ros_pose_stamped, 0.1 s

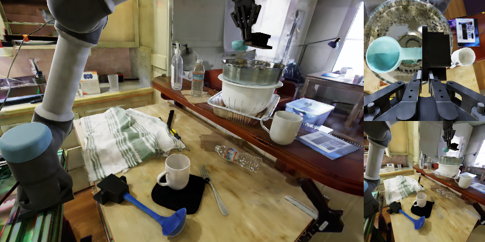R 701 -156 495, 26 -16 -95, -24 -97 10, 10. Camera 103 -602 495, 53 71 -46, 82 -58 5
pose: {position: {x: 0.7014, y: -0.1560, z: 0.4948}, orientation: {x: 0.982, y: -0.111, z: 0.140, w: 0.065}}
gripper: {position: 0.0098}

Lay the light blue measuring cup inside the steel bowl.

pose: {position: {x: 0.7034, y: -0.1565, z: 0.4938}, orientation: {x: 0.982, y: -0.112, z: 0.140, w: 0.065}}
gripper: {position: 0.0000}
